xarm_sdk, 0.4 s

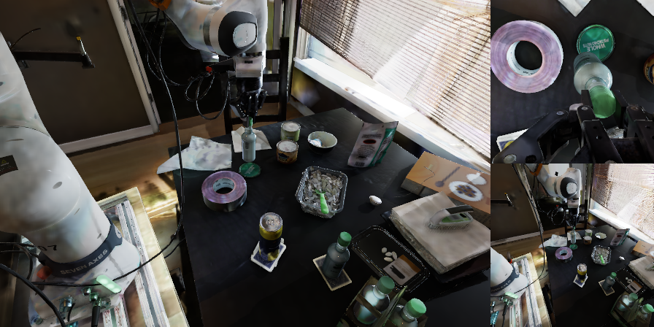R 496 167 247, -2 0 -100, 97 23 -2, 26. Camera 155 -401 647, 37 66 -66, 86 -52 -3
arm.set_servo_cartesian([496.4, 166.9, 247.3, -178.9, -0.3, 103.4])
arm.set_gripper_position(250)

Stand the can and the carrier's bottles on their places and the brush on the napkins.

arm.set_servo_cartesian([512.2, 198.7, 196.9, -180.0, -0.1, 101.9])
arm.set_gripper_position(0)
